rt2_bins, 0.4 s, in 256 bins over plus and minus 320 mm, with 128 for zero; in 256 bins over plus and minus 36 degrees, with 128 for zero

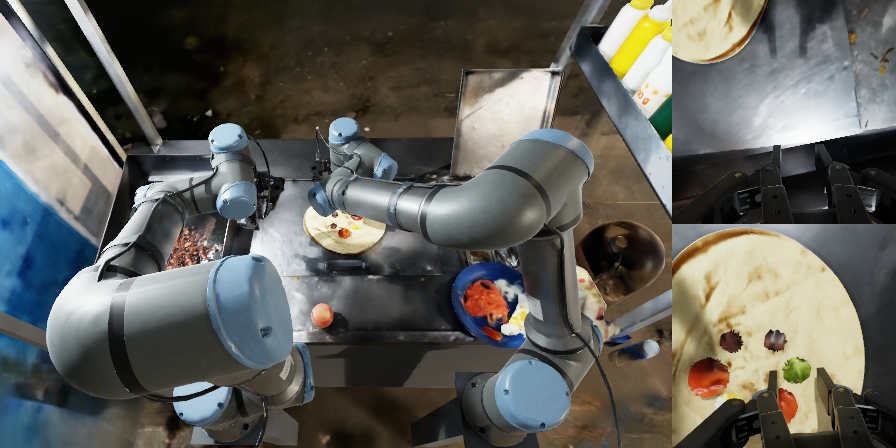R 565 40 262, 0 0 -100, 100 -4 0, 36. L 440 281 356, 0 0 -100, -98 20 0, 31. Camera -114 38 1181, 55 3 -83, 2 -100 -2

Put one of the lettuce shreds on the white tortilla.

0 128 128 131 128 128 128 151 128 128 128 128 128 128 165
